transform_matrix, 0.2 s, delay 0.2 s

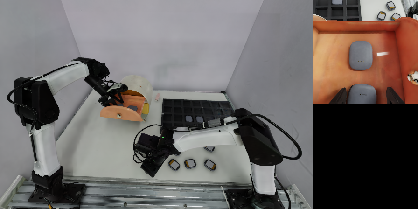R 115 22 49, 13 22 -97, -85 53 0, 66. L 349 199 209, -11 -62 -78, -99 13 4, 58. Camera -174 2 672, 75 1 -66, 2 -100 2
right matrix: -0.517 -0.846 0.133 0.115 -0.817 0.534 0.219 0.022 -0.256 0.004 -0.967 0.049; gripper: 0.066
left matrix: -0.075 -0.991 -0.112 0.349 -0.774 0.129 -0.620 0.199 0.629 0.040 -0.776 0.209; gripper: 0.058

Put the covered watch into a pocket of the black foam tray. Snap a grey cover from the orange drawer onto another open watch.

right matrix: -0.521 -0.842 0.139 0.115 -0.815 0.539 0.213 0.022 -0.254 -0.002 -0.967 0.035; gripper: 0.067
left matrix: -0.086 -0.991 -0.099 0.353 -0.790 0.128 -0.599 0.202 0.607 0.027 -0.794 0.206
